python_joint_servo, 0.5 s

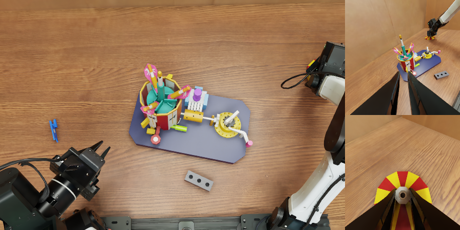R joints -19 122 71 5 22 21, 471 -483 39, 48 -56 -68, -75 -66 1, 26. L joints 29 24 47 -62 57 48, 166 180 294, 78 -52 -34, -61 -76 -23, 17. Camera 30 36 886, 33 -1 -94, -2 -100 0
right.servo_j([-0.339, 2.133, 1.233, 0.085, 0.379, 0.366])
right.gripper.move(0.026)
left.servo_j([0.509, 0.413, 0.828, -1.083, 0.997, 0.845])
left.gripper.move(0.017)

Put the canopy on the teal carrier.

right.servo_j([-0.282, 1.867, 1.191, -0.086, 0.308, 0.306])
right.gripper.move(0.000)
left.servo_j([0.230, 0.516, 0.668, -0.622, 0.756, 0.704])
left.gripper.move(0.016)
